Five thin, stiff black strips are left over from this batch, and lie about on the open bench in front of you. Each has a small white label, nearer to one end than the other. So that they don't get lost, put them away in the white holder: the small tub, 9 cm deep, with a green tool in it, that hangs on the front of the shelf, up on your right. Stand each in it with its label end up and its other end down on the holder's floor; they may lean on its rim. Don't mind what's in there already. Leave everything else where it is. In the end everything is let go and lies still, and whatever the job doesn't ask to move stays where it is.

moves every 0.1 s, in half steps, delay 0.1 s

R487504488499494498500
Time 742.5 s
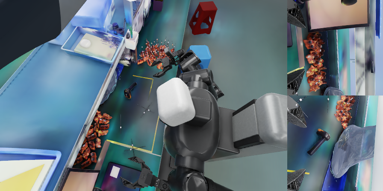C561 R512720423417556492490499599093e608703361 L467721258411526536538502593093e602668213

R474510473499486496500
R450518450500476494500
R437524435499468492500e507482561
R419530414499460492500e495480582
R415538403500454487500
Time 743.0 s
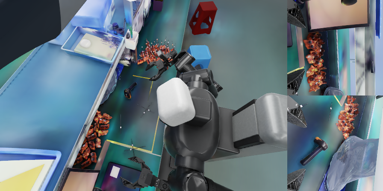C561 R501724412423559477472500596093e607702370 L467721258411526536538502593093e602668213

R409538392502452489484
R409534392505452490484
R412536385505452490474
R415534386507452489482
R422532381509452490476
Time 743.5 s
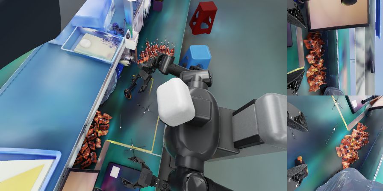C561 R479733386444567451436503576072e593700391 L467721258411526536538502593093e602668213

R426530380513454493483
R434532373516454497481
R441534370518454498488
R451538369523454500493
R460540368526454501500
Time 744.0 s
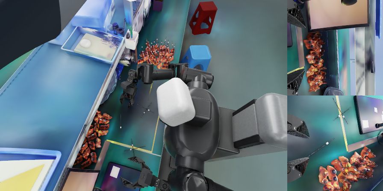C561 R463742355469577444411498546046e564699401 L467721258411526536538502593093e602668213

R469548377530450500500
R472556391532448499500
R472556421532452495500
R473550442530458489500
R472534470522470490500
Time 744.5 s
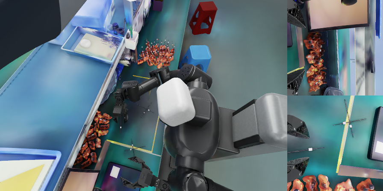C561 R455756328495591460400495500045e535698392 L467721258411526536538502593093e602668213

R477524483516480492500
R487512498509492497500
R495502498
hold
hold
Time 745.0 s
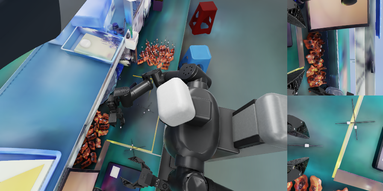C561 R452759326502594466400499492045e525695387 L467721258411526536538502593093e602668213

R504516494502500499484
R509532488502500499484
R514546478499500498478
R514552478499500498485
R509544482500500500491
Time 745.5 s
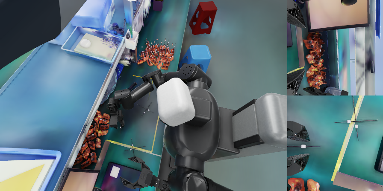C561 R453765324502594466400499492025e526697385 L467721258411526536538502593093e602668213

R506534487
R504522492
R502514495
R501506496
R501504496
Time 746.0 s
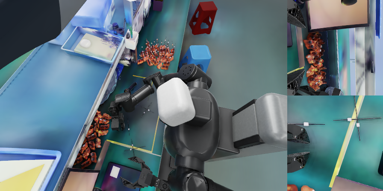C561 R454771321502594466400499492019e526699382 L467721258411526536538502593093e602668213

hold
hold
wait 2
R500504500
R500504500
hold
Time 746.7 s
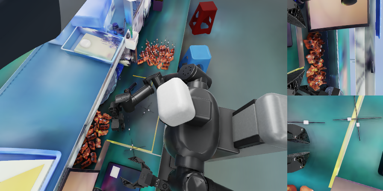C561 R454772321502594466400499492019e526699382 L467721258411526536538502593093e602668213

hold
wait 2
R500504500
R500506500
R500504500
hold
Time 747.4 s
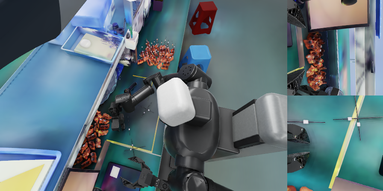C561 R454773321502594466400499492019e527699382 L467721258411526536538502593093e602668213

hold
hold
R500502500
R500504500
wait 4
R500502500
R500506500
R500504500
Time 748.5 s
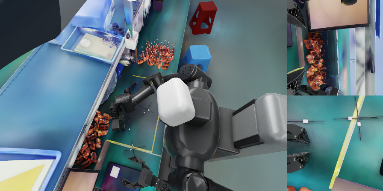C561 R454774321502594466400499492019e527699382 L467721258411526536538502593093e602668213

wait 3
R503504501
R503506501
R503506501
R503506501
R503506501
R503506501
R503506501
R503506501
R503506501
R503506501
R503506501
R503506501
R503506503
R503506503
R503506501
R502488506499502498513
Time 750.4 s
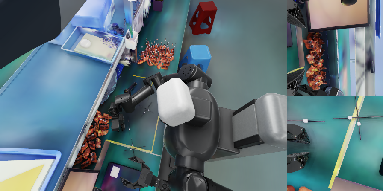C561 R453774321501594466400498491019e526699382 L467721258411526536538502593093e602668213

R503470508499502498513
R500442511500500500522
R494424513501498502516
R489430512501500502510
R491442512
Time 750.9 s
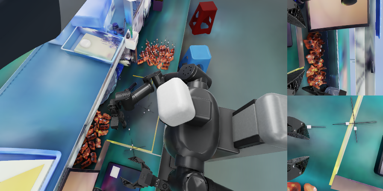C561 R454764323503594466400500492041e526698384 L467721258411526536538502593093e602668213

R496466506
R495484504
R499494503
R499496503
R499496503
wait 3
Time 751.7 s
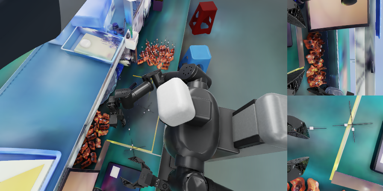C561 R454758324502594466400500492043e526696386 L467721258411526536538502593093e602668213

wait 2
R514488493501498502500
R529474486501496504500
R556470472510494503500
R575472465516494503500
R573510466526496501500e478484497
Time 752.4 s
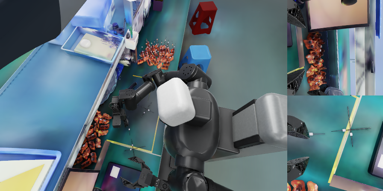C561 R463752320501596473400498491043e526696386 L467721258411526536538502593093e602668213

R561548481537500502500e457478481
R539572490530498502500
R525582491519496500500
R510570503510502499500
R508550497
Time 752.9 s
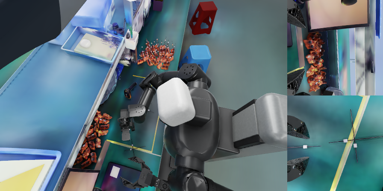C561 R471765318499600493400498491043e522696382 L467721258411526536538502593093e602668213

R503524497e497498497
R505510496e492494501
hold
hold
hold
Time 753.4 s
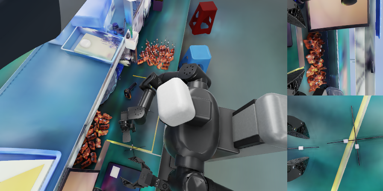C561 R471770318499600493400499492043e522696381 L467721258411526536538502593093e602668213

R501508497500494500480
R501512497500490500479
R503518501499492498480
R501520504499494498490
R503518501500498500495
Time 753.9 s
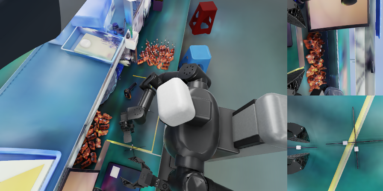C561 R471772317500600493401499486022e522696381 L467721258411526536538502593093e602668213

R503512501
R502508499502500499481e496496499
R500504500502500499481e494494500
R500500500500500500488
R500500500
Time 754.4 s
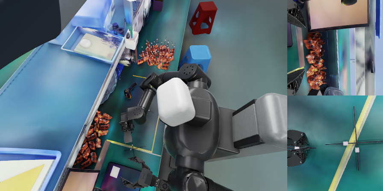C561 R471773317500600493401499486002e522696381 L467721258411526536538502593093e602668213

hold
hold
R500482500500500500524
R501466502500500500524
R496444501500500500539
R497434503501500502527
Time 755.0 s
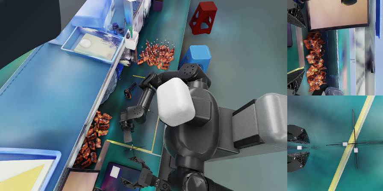C561 R472769318501600493401500486022e521694382 L467721258411526536538502593093e602668213

R494438502501498502517
R496452501500498500506e473464514
R497474503e480472509
R497488503
R503500501
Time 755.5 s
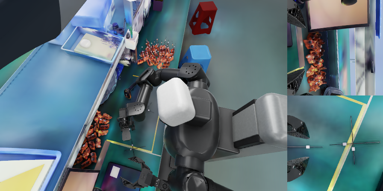C561 R471758318500600493401499486043e516688385 L467721258411526536538502593093e602668213

hold
hold
hold
R500520500500500500484
R500540500500500500484
R504560501500502500478
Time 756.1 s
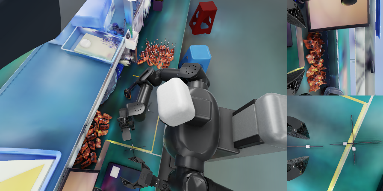C561 R471761318500600493401499485032e517689385 L467721258411526536538502593093e602668213

R505568496500502500486
R507556495501500497491
R505540496
R501524497
R504518499
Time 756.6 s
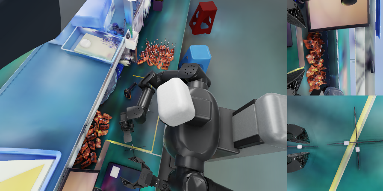C561 R471772318500600494401499486019e520694383 L467721258411526536538502593093e602668213

R501508497
R501504497
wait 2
R499502498
R499504498
R501504497
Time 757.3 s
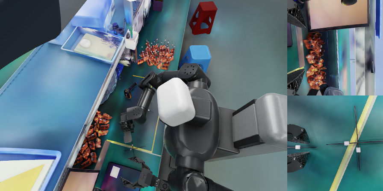C561 R471774318500600494401499486019e520694382 L467721258411526536538502593093e602668213

R502504499
R502504499
R502504499
R503504501
R503504501
R503504501
R503504501
R503504501
R503504501
R503504501
R503504501
R503504501
R503504501500500500491
R503502501500500500491
R503502501500500500484
R503500501500500500488
